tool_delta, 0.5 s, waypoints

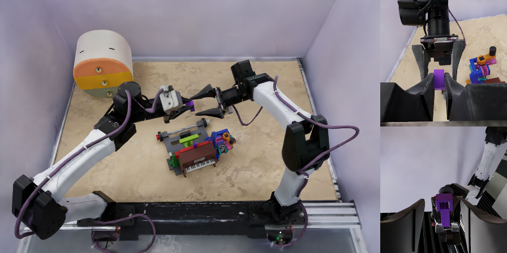R 27 701 469, -92 35 -17, 28 28 -92, 52. L 0 644 438, 94 10 32, 27 32 -91, 14. Camera 966, 0 87 49, 100 0 0

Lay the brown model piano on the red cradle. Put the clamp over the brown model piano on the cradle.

R488502509501501495499 L499500499500499499486
